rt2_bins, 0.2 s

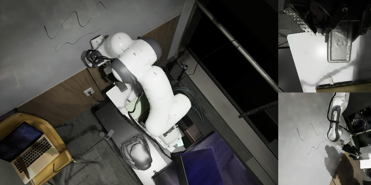R 382 68 64, -66 2 -75, -2 -100 0, 49. Camera -71 216 1308, 25 -17 -95, -56 -83 0

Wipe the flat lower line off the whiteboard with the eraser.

0 136 125 155 119 106 138 230
